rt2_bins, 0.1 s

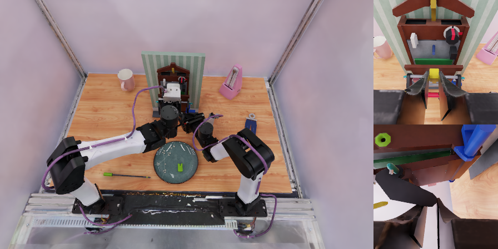R 382 -29 144, 88 46 -9, -11 0 -99, 13. L 375 0 282, 100 -2 -6, -2 -100 0, 15. Camera -120 -49 917, 50 -1 -86, 1 -100 2

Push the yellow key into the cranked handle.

0 128 128 128 128 128 128 255 128 128 128 128 128 128 255
